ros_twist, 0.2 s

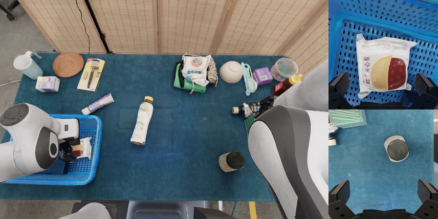R 331 -246 324, 1 -1 -100, -100 0 -1, 85. L 269 379 67, -5 -2 -100, -94 -33 6, 85. Camera 172 -1 830, 36 4 -93, 12 -99 0

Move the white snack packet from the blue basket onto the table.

right_twist: {linear: {x: 0.000, y: 0.000, z: 0.000}, angular: {x: 0.00, y: 0.00, z: 0.00}}
right_gripper: {position: 0.085}
left_twist: {linear: {x: -0.001, y: 0.001, z: -0.053}, angular: {x: 0.00, y: 0.00, z: 0.00}}
left_gripper: {position: 0.085}
